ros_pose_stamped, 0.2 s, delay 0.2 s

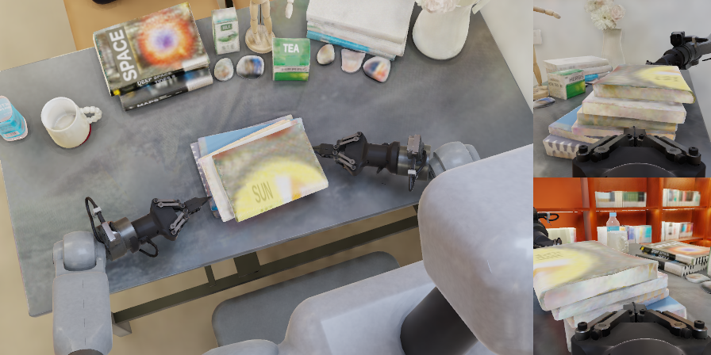R 451 -49 63, 48 85 -23, 87 -49 0, 0. L 412 190 66, 21 -95 -22, -98 -22 0, 0. Camera -8 200 1397, 30 -10 -95, -31 -95 0
right_pose: {position: {x: 0.4514, y: -0.0488, z: 0.0626}, orientation: {x: -0.677, y: -0.394, z: -0.537, w: 0.314}}
right_gripper: {position: 0.0000}
left_pose: {position: {x: 0.4117, y: 0.1905, z: 0.0662}, orientation: {x: 0.610, y: -0.487, z: 0.488, w: 0.391}}
left_gripper: {position: 0.0000}

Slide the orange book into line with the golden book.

right_pose: {position: {x: 0.4367, y: -0.0467, z: 0.0499}, orientation: {x: -0.694, y: -0.416, z: -0.505, w: 0.300}}
left_pose: {position: {x: 0.4600, y: 0.1939, z: 0.0529}, orientation: {x: 0.632, y: -0.503, z: 0.461, w: 0.367}}
